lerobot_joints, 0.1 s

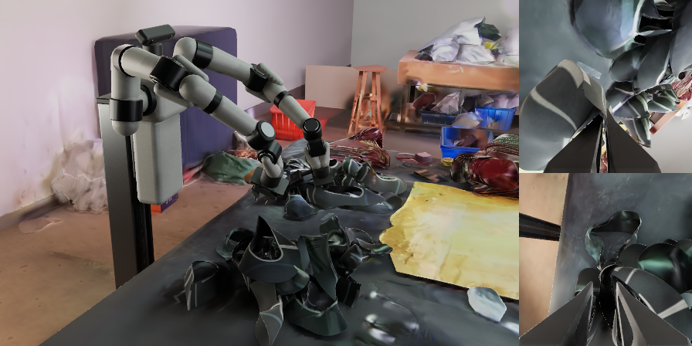R joints -91 31 -105 -78 51 11 -66, 378 -91 220, -39 33 -86, 92 13 -37, 28. L joints -61 35 -76 -70 -49 -26 -80, 473 290 134, 0 57 -83, -43 75 51, 3. Camera 924 -1587 887, -33 88 -34, 94 35 0
{"right_j1.pos": -90.7, "right_j2.pos": 30.7, "right_j3.pos": -105.4, "right_j4.pos": -78.2, "right_j5.pos": 51.3, "right_j6.pos": 11.3, "right_j7.pos": -65.6, "right_grip.pos": 31, "left_j1.pos": -61.5, "left_j2.pos": 34.5, "left_j3.pos": -76.0, "left_j4.pos": -70.0, "left_j5.pos": -48.6, "left_j6.pos": -25.9, "left_j7.pos": -79.8, "left_grip.pos": 3}

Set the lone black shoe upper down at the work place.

{"right_j1.pos": -91.5, "right_j2.pos": 30.7, "right_j3.pos": -105.7, "right_j4.pos": -79.6, "right_j5.pos": 52.2, "right_j6.pos": 12.8, "right_j7.pos": -64.3, "right_grip.pos": 33, "left_j1.pos": -61.7, "left_j2.pos": 34.8, "left_j3.pos": -76.5, "left_j4.pos": -69.9, "left_j5.pos": -49.0, "left_j6.pos": -25.4, "left_j7.pos": -80.5, "left_grip.pos": 0}
